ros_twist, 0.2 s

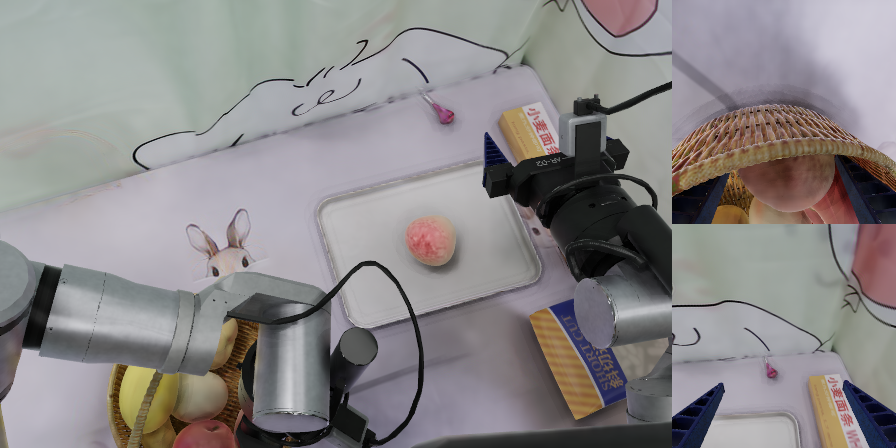R 530 -227 206, 94 14 -32, 15 -99 2, 103. L 212 133 49, -16 17 -97, -89 40 21, 90. Camera 142 45 866, 39 -3 -92, -7 -100 0

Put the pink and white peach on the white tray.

right_twist: {linear: {x: 0.000, y: 0.000, z: 0.000}, angular: {x: 0.00, y: 0.00, z: 0.00}}
right_gripper: {position: 0.103}
left_twist: {linear: {x: -0.007, y: 0.002, z: -0.023}, angular: {x: 0.00, y: 0.00, z: 0.00}}
left_gripper: {position: 0.090}
